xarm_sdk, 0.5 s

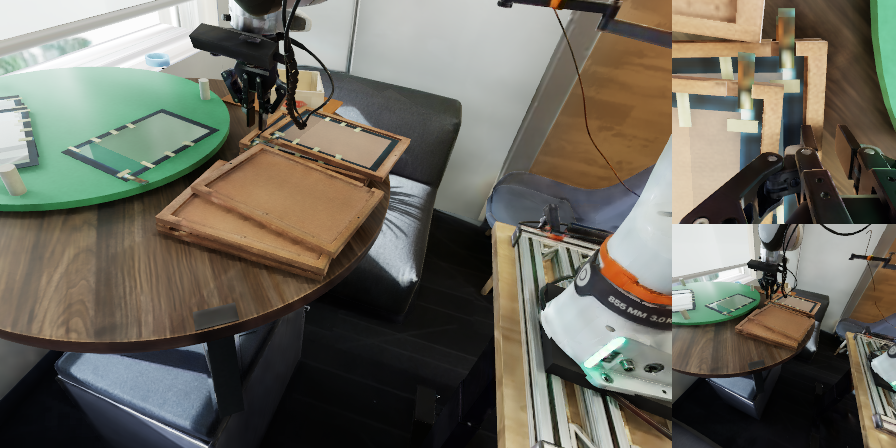R 655 -120 46, 1 0 -100, 100 2 1, 22. Camera 295 485 391, 21 -74 -65, -93 -36 12
arm.set_servo_cartesian([654.7, -119.6, 45.6, 179.2, -0.1, 91.1])
arm.set_gripper_position(212)

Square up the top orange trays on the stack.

arm.set_servo_cartesian([647.9, -123.6, 62.8, 180.1, 0.0, 90.9])
arm.set_gripper_position(216)
